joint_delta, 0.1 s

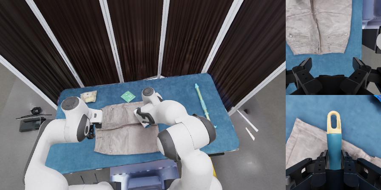R joints 17 24 0 -125 -11 150 40, 542 -97 56, 5 -9 -99, -86 -52 1, 27. L joints 0 -40 1 -152 1 113 44, 338 252 313, 1 1 -100, -100 -2 -1, 85. Camera 45 -36 1181, 50 0 -87, -4 -100 -2

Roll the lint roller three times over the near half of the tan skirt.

R496513504509508502495473
